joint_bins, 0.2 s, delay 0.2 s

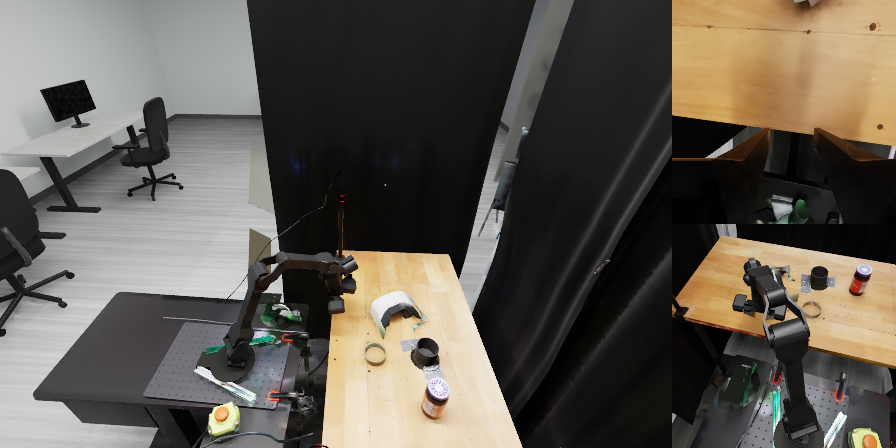R joints 37 114 86 -51 -3 29, 329 261 86, 13 15 -98, 16 -98 -13, 40. Camera 426 -616 1076, -10 82 -56, 99 12 0

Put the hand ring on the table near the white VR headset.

133 119 103 119 113 160 120
